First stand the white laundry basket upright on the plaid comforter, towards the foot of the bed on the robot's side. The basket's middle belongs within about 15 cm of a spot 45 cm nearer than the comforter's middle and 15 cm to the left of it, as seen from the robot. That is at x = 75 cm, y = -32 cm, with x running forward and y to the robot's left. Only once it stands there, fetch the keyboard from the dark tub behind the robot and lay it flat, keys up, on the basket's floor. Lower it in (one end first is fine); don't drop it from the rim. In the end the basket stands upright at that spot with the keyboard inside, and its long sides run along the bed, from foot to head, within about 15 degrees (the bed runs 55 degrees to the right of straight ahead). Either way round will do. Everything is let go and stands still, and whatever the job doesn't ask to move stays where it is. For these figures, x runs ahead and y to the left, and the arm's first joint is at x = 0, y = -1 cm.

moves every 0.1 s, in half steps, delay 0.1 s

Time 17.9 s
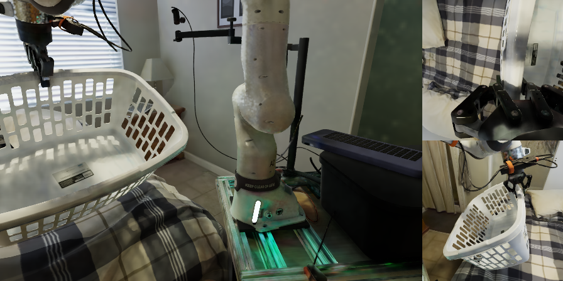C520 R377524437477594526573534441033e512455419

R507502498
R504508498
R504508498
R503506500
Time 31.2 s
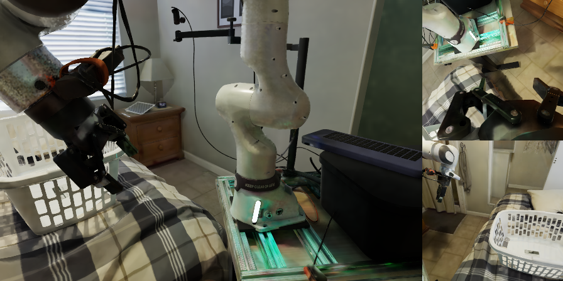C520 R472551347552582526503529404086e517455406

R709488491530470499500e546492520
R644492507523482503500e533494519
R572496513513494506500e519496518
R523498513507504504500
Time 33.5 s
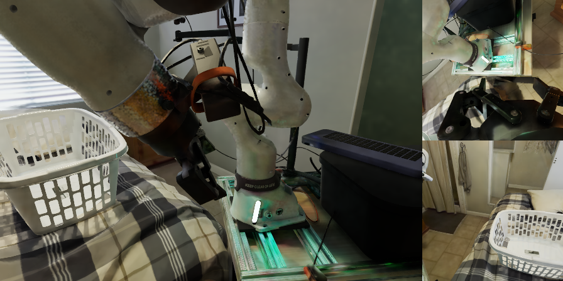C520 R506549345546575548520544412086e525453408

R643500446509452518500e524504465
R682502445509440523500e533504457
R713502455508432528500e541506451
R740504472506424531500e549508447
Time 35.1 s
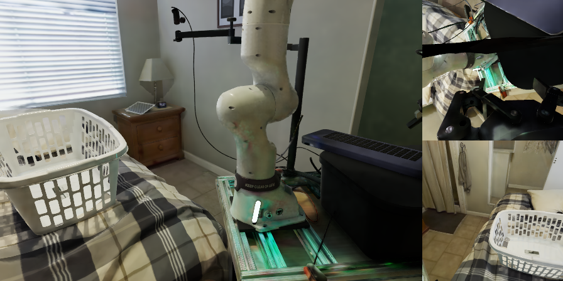C520 R619549390445579528576561477086e552456409

R559492724489440507500e557516529
R535492687493450505500e549516522
R521494641496462505500e544514513
R515496592501476506500e540514502
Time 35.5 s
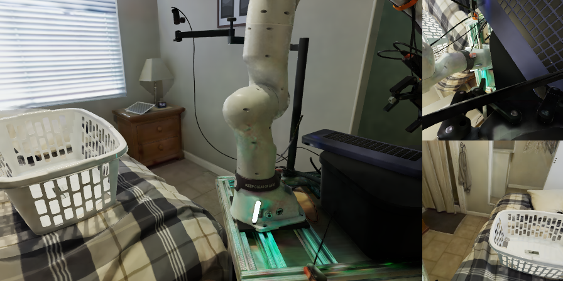C520 R627549425439579502579561497086e557457416

R513496547503488505500e535512492
R513498519505496507500
R513498506506500508500
R512498505506500508500
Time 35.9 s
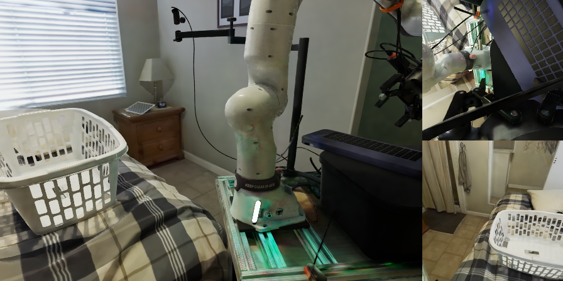C520 R627549433439579496579561501086e558457417

R512496505506500505500
R511496506506500505500
R511496506505500504500
R506498505
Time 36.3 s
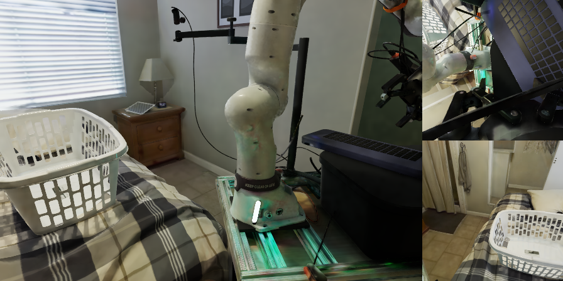C520 R628548433438579497579562502086e560458416

R503498505
hold
hold
hold
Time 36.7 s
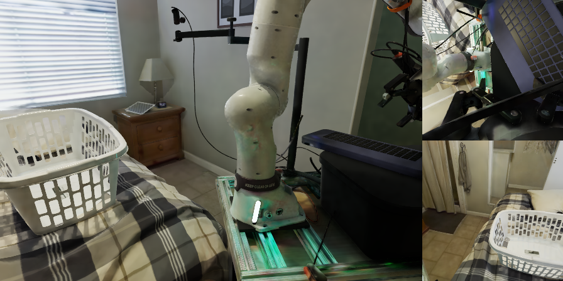C520 R629548434437578498578563503086e562458415

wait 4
R502506523499496504500
R506510549498492509500
R513516575497488513500
R522522593497486516500
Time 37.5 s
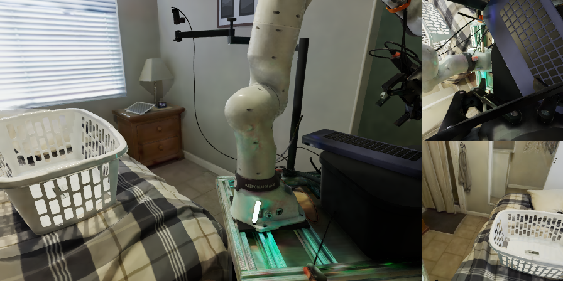C520 R628548437436577497577564504086e564459415

R528528598498486519500
R527524571499490514500
R528524570499490514500e600566476
R530524574500490516500e606576478
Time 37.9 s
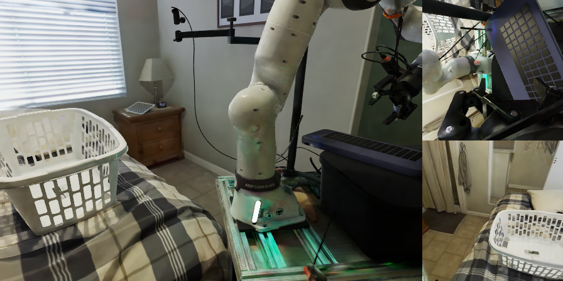C520 R630551450432572491572569508086e574464415

R531524588499490517500
R528522570501492514500
R527524574500492516500
R526526581499490517500e601604516
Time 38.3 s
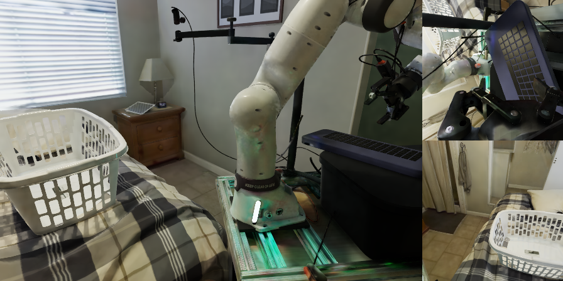C520 R632553460428568486567573510086e586473414

R529526594498488519500e605622532
R525524577499492514500
R518548572498490522500
R512566564496484527500e588648560
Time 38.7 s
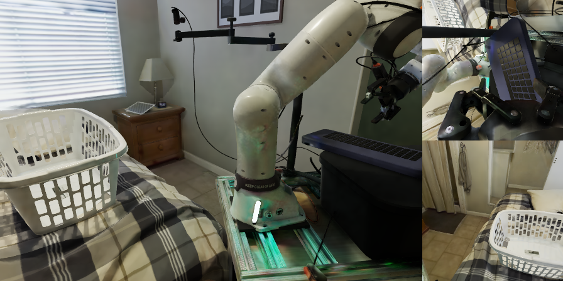C520 R634554470425563481562578513086e597485417

R509558549497486523500e574632545
R498576537494486526500
R489588520493486531500
R485586509493486531500
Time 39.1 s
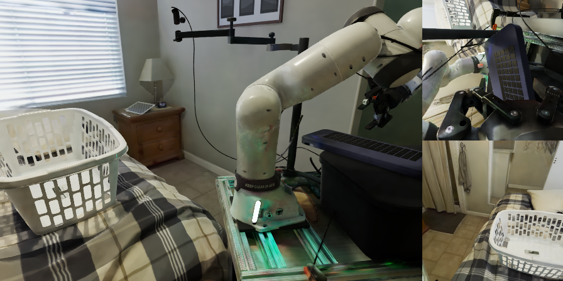C520 R634562475421554472552584515086e606500422

R472582506494488529500
R462574505495492525500
R464554506496496517500e518572491
R462536502497496510500e512548473
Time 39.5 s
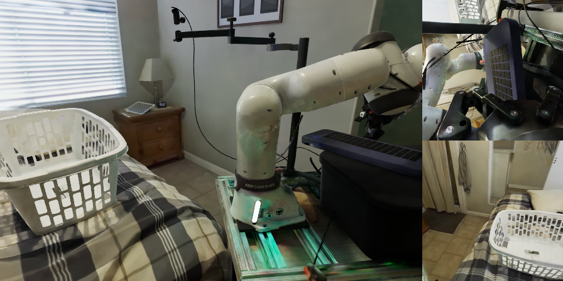C520 R632571473416544467541590515086e611514422

R460524498498496506500
R458520494
R458520491
R463522498
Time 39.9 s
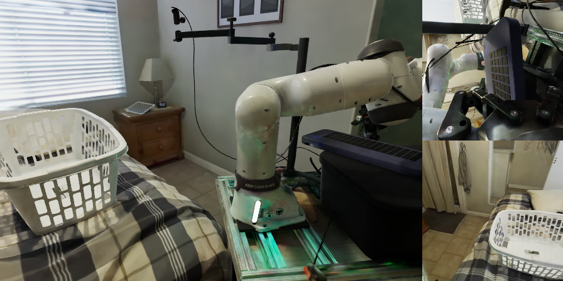C520 R628575472415539465536592514086e612520419

R465524502500498500500e503518468
R465526508e503522471
R467530509
R467532509502500501500
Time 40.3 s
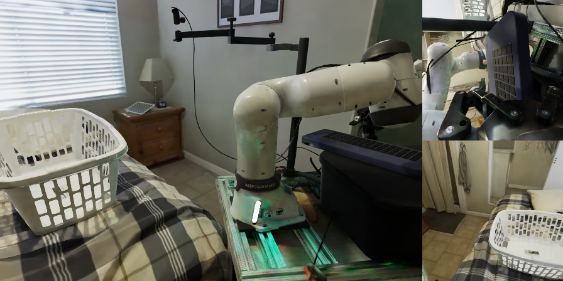C520 R625574470415538464535592514086e613520414

R468532510
R473528514
R478524518
R482522519
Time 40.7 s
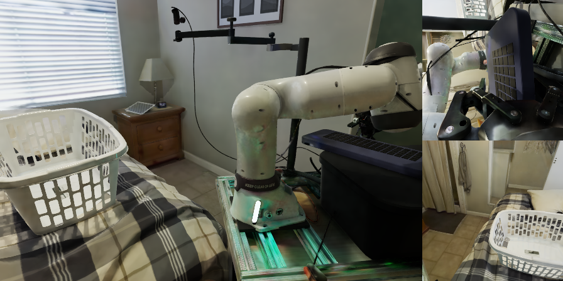C520 R623576469414537464534593513086e613522412

R483522520
R485522519
R485524519
R486520514
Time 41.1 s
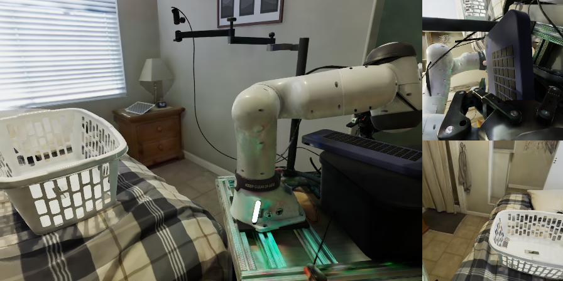C520 R622576470414537464535593514086e613522411

R491514508
R496508502
hold
hold
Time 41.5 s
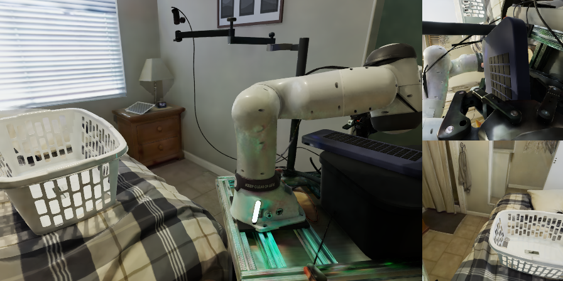C520 R620578471415538464535593515086e613522411

hold
hold
hold
hold
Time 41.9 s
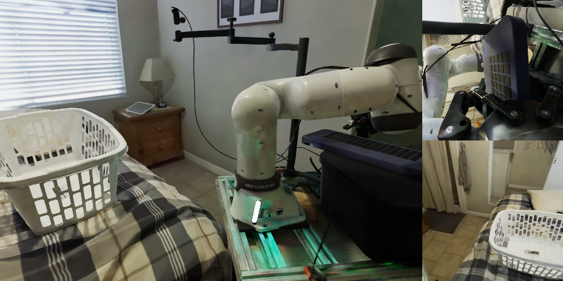C520 R620578471414538465535593514086e613522411

hold
R502500501500500500460
R502500501500500500460
R502500501500500500460
R502498501500500500460
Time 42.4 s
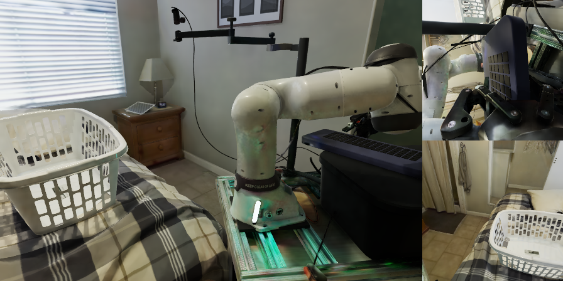C520 R620579471414538465535593514069e613523411

R502498501500498500460
R502498501500498500460
R500496500500498500460
R500494497499498502460
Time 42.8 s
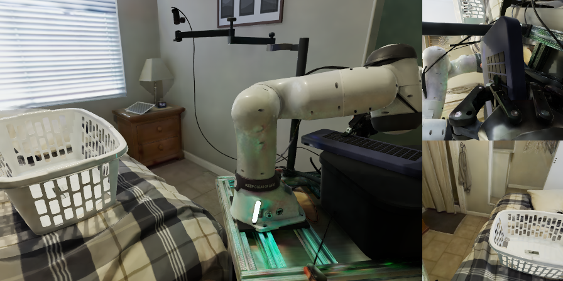C520 R621579471414538465535592514042e613523411

R500494497499498502460
R500494497499498502460
R500494497
R501494498
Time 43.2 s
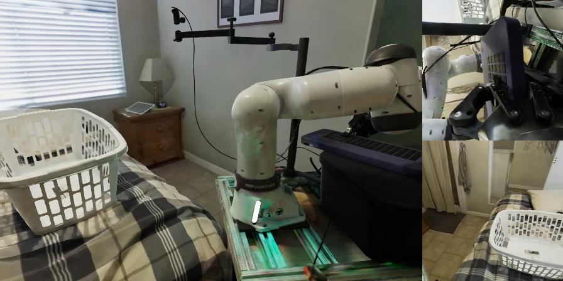C520 R621579471414538465535593514042e613523411

R500494497
R501496498
R500482497
R497468497
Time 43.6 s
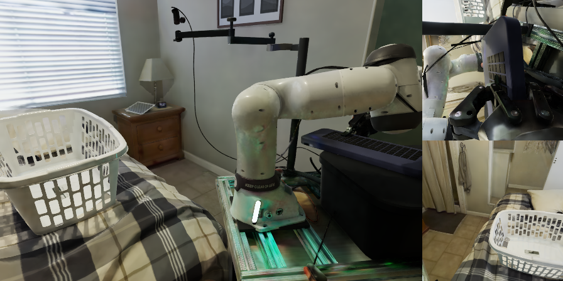C520 R621578471415537464535593514040e613522412

R495442496
R491420495500500500461
R489404494501500498463
R488396495500502497467
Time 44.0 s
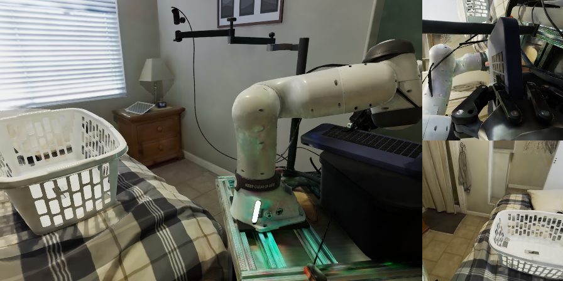C520 R620572471414537463533593515031e612519412

R499390492500504497471
R509388486498506496475
R526376472496504499475
R540362458493504499475
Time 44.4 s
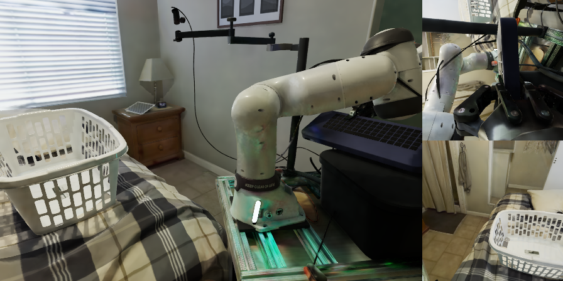C520 R621560471415539464535592518025e611513412

R544370459492504501490
R542384465493504502490
R526418478493502502490
R513448487
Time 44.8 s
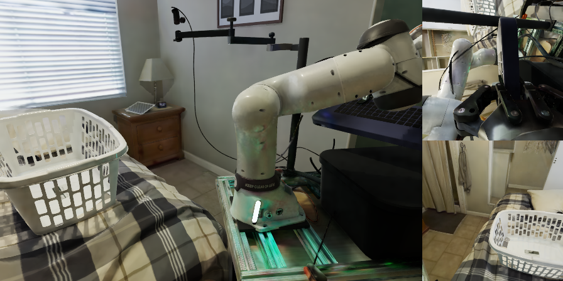C520 R627545466415539465536592516025e610509414

R505468491
R500476490
R500478484495500503490
R500480482495502503490
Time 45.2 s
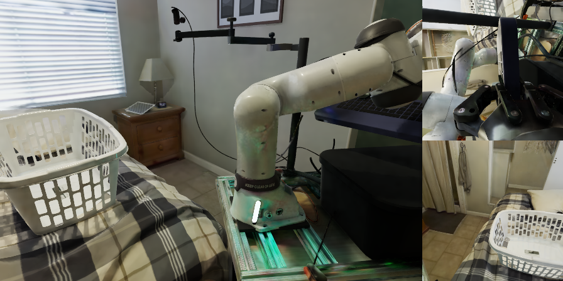C520 R628542467415540465536592516025e610508417

R500482484495502503490
R499488492
R498492496
hold
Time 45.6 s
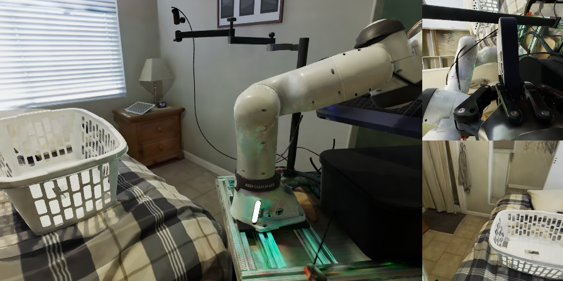C520 R628540465415538464535593515025e610508417

hold
hold
hold
hold
